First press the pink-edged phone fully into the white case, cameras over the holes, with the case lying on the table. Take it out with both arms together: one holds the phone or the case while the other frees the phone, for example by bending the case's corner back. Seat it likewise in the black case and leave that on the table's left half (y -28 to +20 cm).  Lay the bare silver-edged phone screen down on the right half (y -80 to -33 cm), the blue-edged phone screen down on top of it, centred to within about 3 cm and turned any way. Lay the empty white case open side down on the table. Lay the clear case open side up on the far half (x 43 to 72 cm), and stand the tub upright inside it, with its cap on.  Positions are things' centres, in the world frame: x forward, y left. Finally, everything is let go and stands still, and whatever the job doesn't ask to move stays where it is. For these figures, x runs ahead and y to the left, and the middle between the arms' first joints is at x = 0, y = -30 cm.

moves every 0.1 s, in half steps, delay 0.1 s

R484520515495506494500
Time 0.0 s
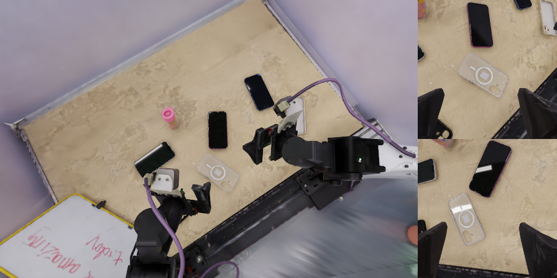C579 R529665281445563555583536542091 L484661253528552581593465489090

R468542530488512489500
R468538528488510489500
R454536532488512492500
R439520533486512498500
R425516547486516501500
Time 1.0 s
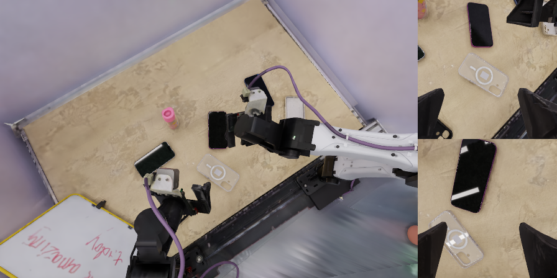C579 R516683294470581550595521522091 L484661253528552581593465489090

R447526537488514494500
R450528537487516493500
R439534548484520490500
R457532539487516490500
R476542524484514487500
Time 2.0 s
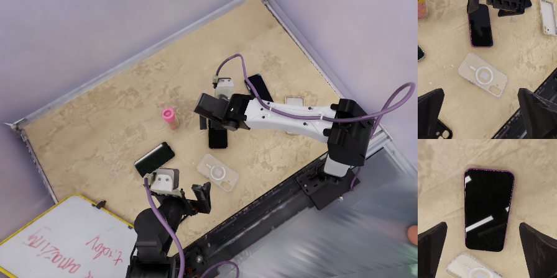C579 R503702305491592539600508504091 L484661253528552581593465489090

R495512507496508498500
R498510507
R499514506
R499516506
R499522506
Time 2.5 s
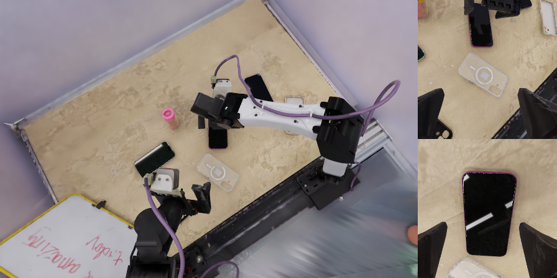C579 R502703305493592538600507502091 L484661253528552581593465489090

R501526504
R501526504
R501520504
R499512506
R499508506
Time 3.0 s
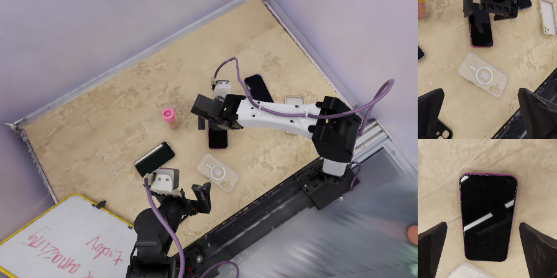C579 R502706305493592538600507502091 L484661253528552581593465489090

R501508504
R501508504
R502506503
R501504502
hold
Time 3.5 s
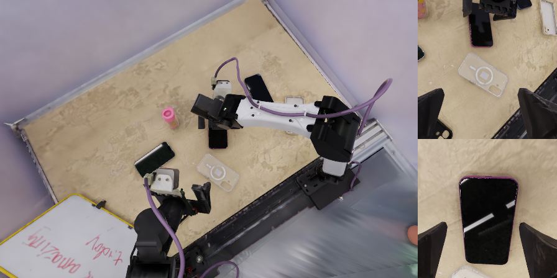C579 R502707306493592538600507500091 L484661253528552581593465489090

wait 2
R503512495499500496500 L493516491498508507500
R508524491497500492500 L484532480497516512500
R510530490495500491500 L474554464496530524500
R510528490495498491500 L469570451494540531500
R507516492498498494500 L482550458496538524500
R505510493 L484548454497542525500
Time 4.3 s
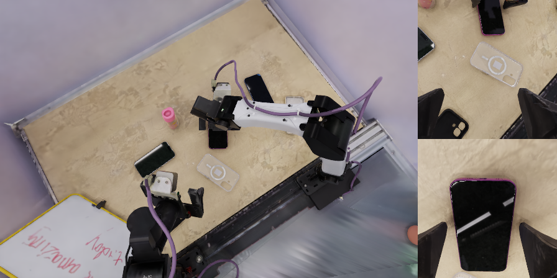C579 R503711305497593536600504500091 L479668249529558576595474484090

R505508493 L481552451498546527500
R505508493 L485546458499540521500
R505508493 L481552451496544524500
R505508493 L482552448497548525500
R505508493 L486546457496540521500
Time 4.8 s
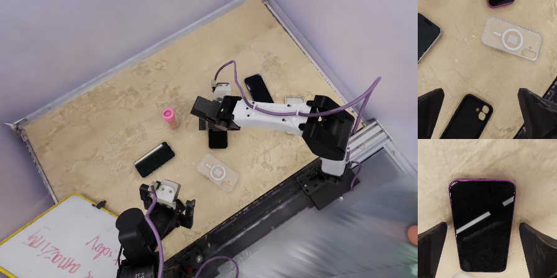C579 R503711305497593536600503500091 L472677242534564569593489464090

R505508493 L485558448495544522500
R505508493 L483562447493548523500
R505508493 L487550454494540518500
R502508493 L488558453492544519500
R501506494 L491564451493548521500
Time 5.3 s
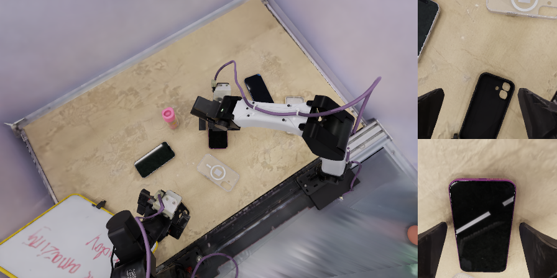C579 R503711305497593536600503500091 L466686235535572560586500449090

R501506494 L495554458495540517500
R501506494500498497467 L499564457494542518500
R501506494500498497467 L506570462495546522500
R499506496499498498476 L505558468495536517500
R500506497499500498487 L503552478497524512500
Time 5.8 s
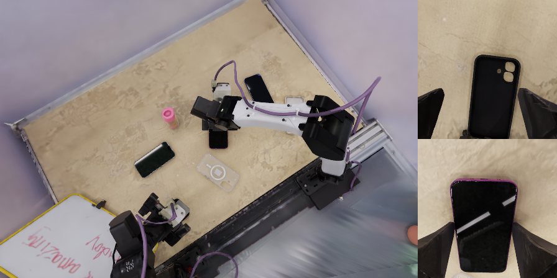C579 R504711305497593536600503500072 L465699227538580546571507430090

R499504498499500498487 L499536496503514508500
R499496496499500498487 L500534500502508503500
R499488498 L501534502
R499466498 L500522503
R499444498 L502512503
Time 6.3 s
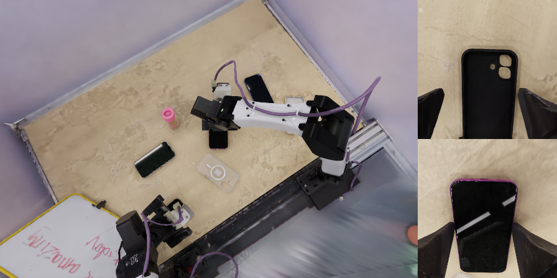C579 R504711305497593536600503500072 L464704226538581545567509427090

R513422500 L503506500
R522402503 L504504499
R550404509502502503490 L505506496
R570400511505500506490 L506506495
R583406518505502509490 L505504493
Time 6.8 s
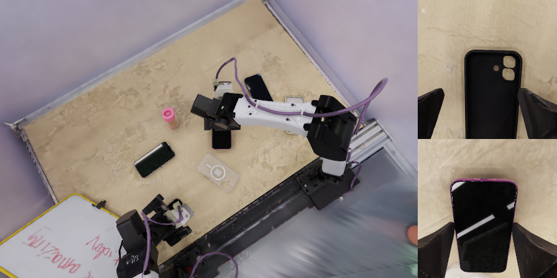C579 R508705305501594535600500499072 L464705227538581546567510426090

R598426517505500506490 L505502496
R595444517504498505490
R594458512504496505490 L503500498
R586458516505494506490
R580456521507494509490
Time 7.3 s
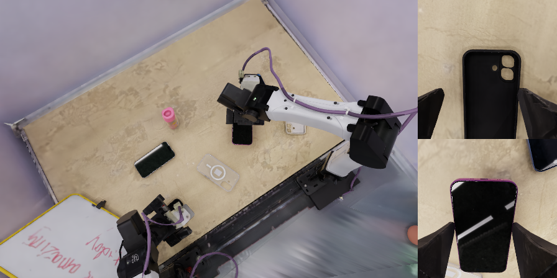C579 R529700307504594534600498495072 L464705226538581545566511426090

R577456523509494511490 L504500499
R577460523509494511490 L504500499
R580464523507494509490 L503500498
R579464522507492509490
R580466521508492507490
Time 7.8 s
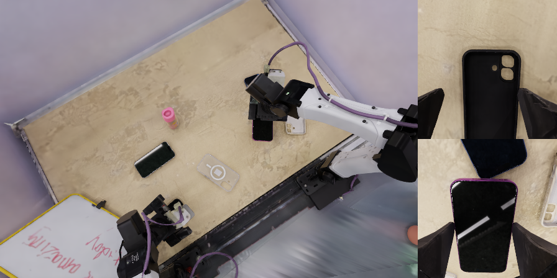C579 R547697310503594534600500492072 L464705226538581545566510426090

R580468521508490507490
R580470521508490507490
R580474521508490507490
R582478519509490505490
R580480521509488505490
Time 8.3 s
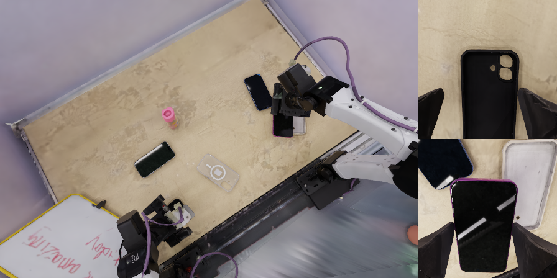C579 R565696313503594534599500489072 L465705226539581545566510426090

R569498519509488505490
R553512519509488505490
R536520517511486504490
R523516520512486506490
R513502526515488506490
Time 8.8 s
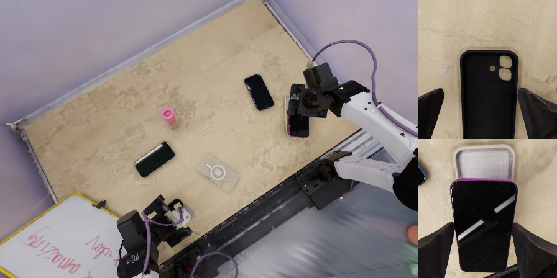C579 R578701313503595532599500490072 L465705226539581545566509426090

R501498527516490508490
R494498525515492506490
R492502522515492506490
R493498521512494506490
R492500519511494504490
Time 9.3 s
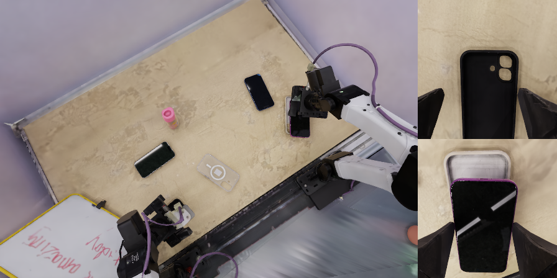C579 R579704314502594534600501492072 L465705226539581545566509426090

R492500519511494504490
R494500518511496504490
R494500515508496504490
R494498518508496504490
R494496518508496504490
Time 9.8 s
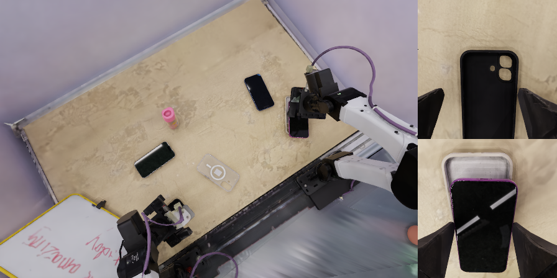C579 R579707314501594535600502492072 L465705226539581545566509426090

R494492518508496504490
R494490515510496503490
R494488515510496503490
R496488514508496504490
R496486514508496504490
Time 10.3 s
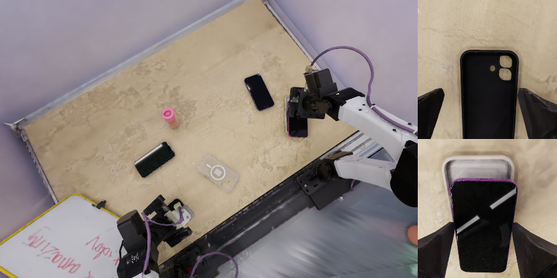C579 R579708314501594535600502492072 L465705226539581545566509426090

R496486514508496504490
R496488511507496502490
R497488510507498502490
R498492507
R498494504
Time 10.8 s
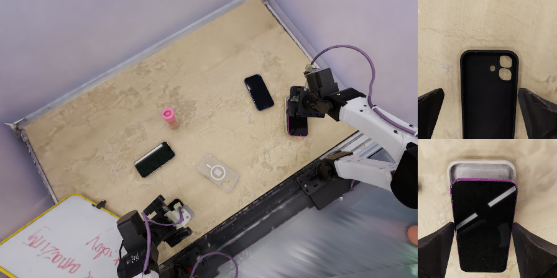C579 R578706316499592538600503494072 L465705226539581545566509426090

hold
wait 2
R497498515504500502490
R494498528507500502490
R491496537508500504490
R491498540508498504490
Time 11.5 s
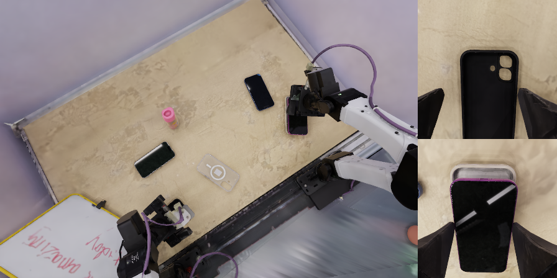C579 R578706317498592540600504494072 L465705226539581545566509426090

R491498533505498503490
R491498527507498502490
R492498522
R494500518
R494500512
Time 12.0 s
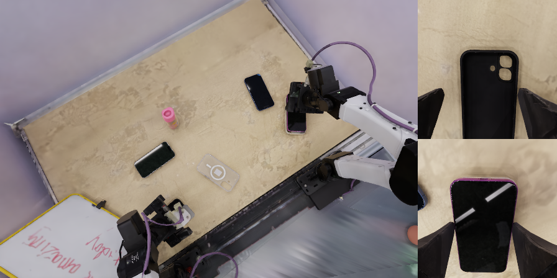C579 R577706321497591542600506495072 L465705226539581545566509426090

R498504504497500500490
R500508497
R501510492493500498490
R503512488490500497490
R504514486490500497490
R504512486490500497490
R504512486492500496490
R504512486492500496490
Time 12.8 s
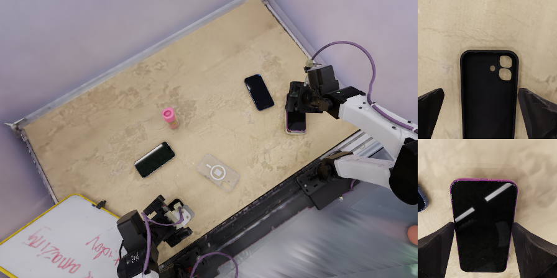C579 R577706321497590542600506495072 L465705226539581545566509426090

R504512486492500496490
R504512486492500496490
R503510488492500496490
R503508490493500498490
R501504494
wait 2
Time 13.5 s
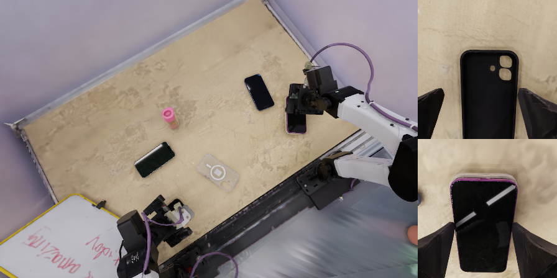C579 R578708319498592538600505495072 L465705226539581545566509426090

R500496503
R500496503
R501496504
R498496504
R498496504
R498496504
R499496506
R499496506
R498496504
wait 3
R500500500500500500516
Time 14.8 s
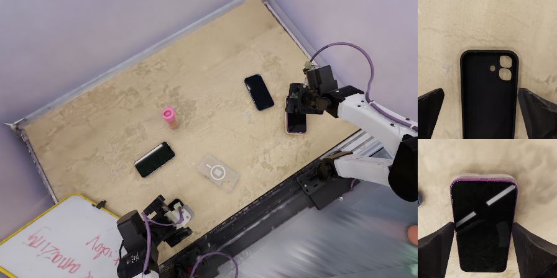C579 R578708319498592539600505495072 L465705226539581545566509426090

R502500499500500500516
R502500499500500500514
hold
R500494497
R502484496
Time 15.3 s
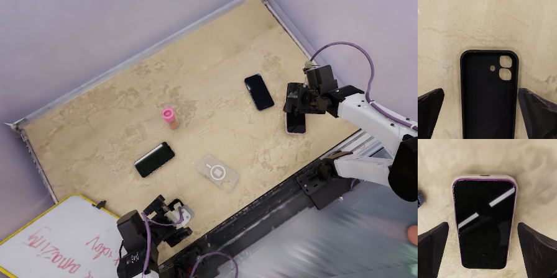C579 R578708319498592539600505495087 L465705226539581545566509426090

R500476490483500501500
R500468484467500500500
R500476477452498500463
R503496462439498500463
R506522447446496499473
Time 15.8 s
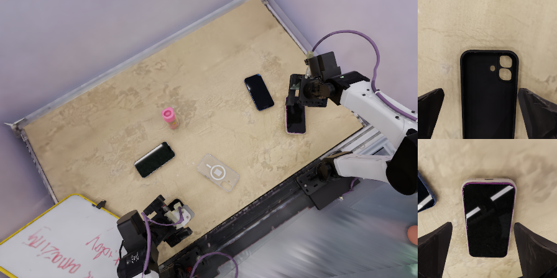C579 R577701323498596528600504493051 L465705226539581545566509426090

R506532447460496501500
R505536455476496501500
R504540469484496502500
R503550472486498501500
R503554475488498502500
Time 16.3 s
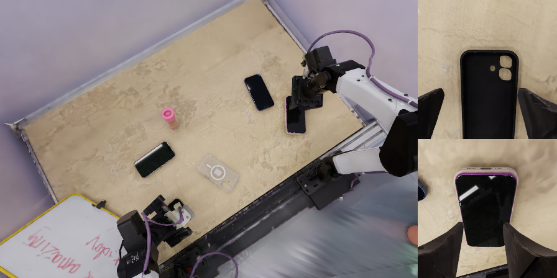C579 R577704319498599516600503493050 L465705226539581545566509426090

R506550475490498500500
R507542477489498499500
R509538475489498499500
R507532477489498499500
R509534473489498499500
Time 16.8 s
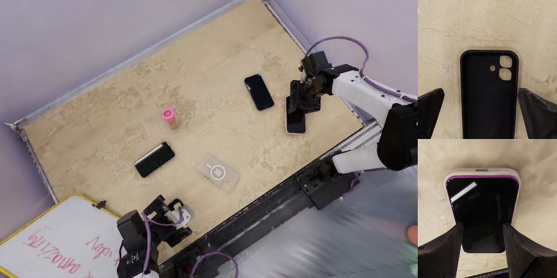C579 R578709317499599513600502493050 L465705226539581545566509426090

R511538468488498497500
R511540466485498497500
R513540462483498495500
R513536464483498495500
R513536464485498497500
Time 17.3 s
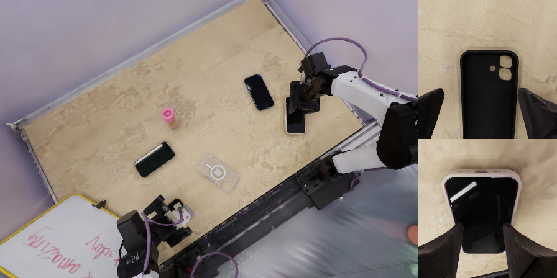C579 R578710317499599512600502493050 L465705226539581545566509426090

R513536464485498497500
R513536464485498497500
R513536464485498497500
R513536464485498497500
R513536464485498497500
R513536464485498497500
R513536464485498497500
R513536464485498497500
R507526474489498499500 L502512496493500498500
R504514482493498501500 L505524491485502494500
R500502487494498502500 L507530487481502492500
R497490492498498504500 L506528488484502492500
R498476491 L504518492489502496500
R498464491 L502510496493502498500
R498452491497498502540 L500506500
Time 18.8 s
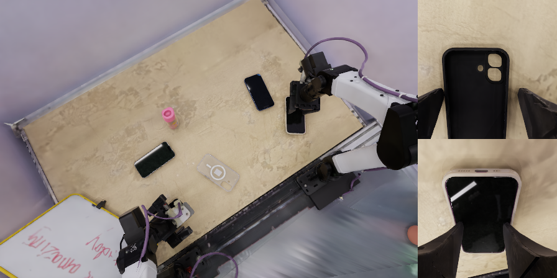C579 R578708317499599513600502493050 L466710223544583535566497425090

R500448490497498502540 L500504500
R502458486501498502530
R504468482508498501500
R505474493523500500500 L497502505501500502500
R502482503531500501500 L492502509
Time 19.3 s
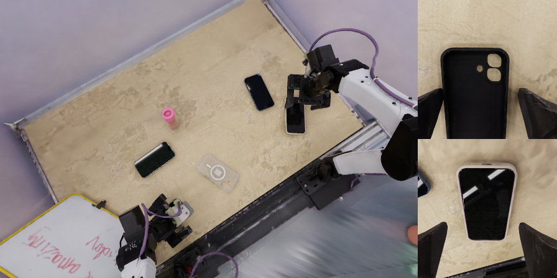C579 R577700319497598519600504493090 L466711223544583534566496425090

R507496515537502499500 L492502509501502502473
R504502530543502499500 L493502508501502502473
R501506540547502498500 L495502504501502502480
R499504547550502499500 L498502501501500502488
R498510545553504499500 L502500506501500502488
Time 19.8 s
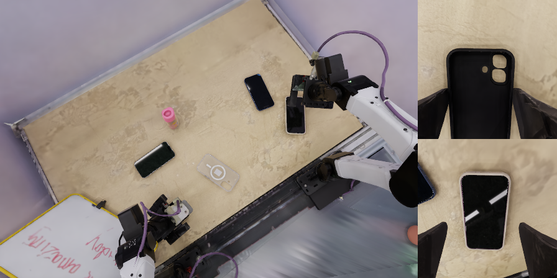C579 R578698322497590543600506495090 L465711224544583534566496425075

R497516541556504499500 L506498508501500502488
R498528532543504499500 L517496515
R498530527530504502500 L526496520
R497524528520504502500 L534492539500490500490
R496524521514504502500 L534488552501478502490
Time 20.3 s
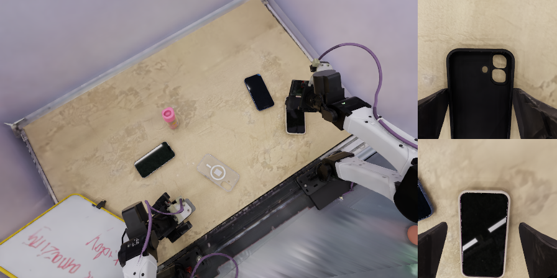C579 R578702325497580560600507496090 L469710226545583534564496424075

R499524511507504499500 L523488548501476502490
R499520506 L517490550501472502490
R498514504 L513492548501470502490
R500512500 L513496546501472502490
R502514499 L514496543501476502490
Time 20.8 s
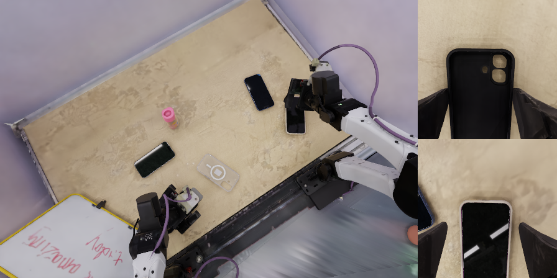C579 R578703327497578563600508495090 L475710233542583537572495431075

R500514497 L505494535502480503490
R500514497 L503494533502482503490
R500510497 L504496530505486503490
L504498530504486502490
L506498531504488502490
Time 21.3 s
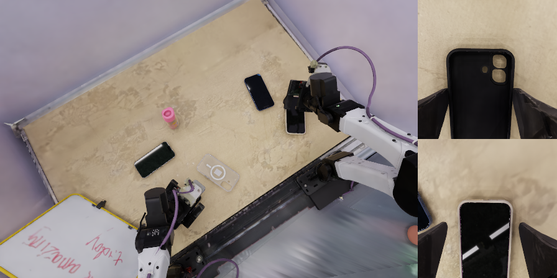C579 R578705327498578563600507494090 L476710237538583540577495437075

L505498529505488503490
L503496526505490503490
L500496523505492503490
L496498518505494503490
L497498515505496503490
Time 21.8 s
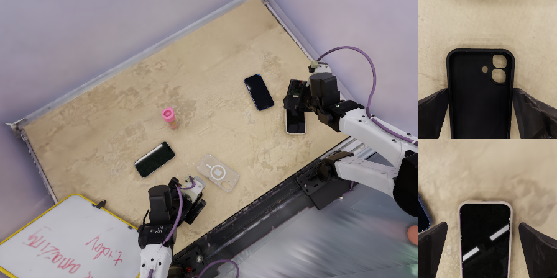C579 R578705327498577563600507494090 L477710239537583541580494440075

L498496514505496503490
L500496513505498503490
L499496511
L499496511
L500496510
